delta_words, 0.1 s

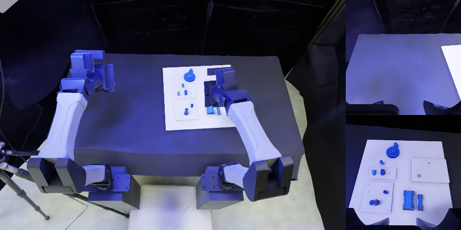R 171 753 464, -8 76 65, 99 1 10, 50. L -277 690 500, 0 67 74, 100 2 -1, 73. Camera 917, 0 88 47, 100 0 0

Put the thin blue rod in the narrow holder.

R right 1 down 4 cw 1 tipright 1 L right 0 tipaway 0
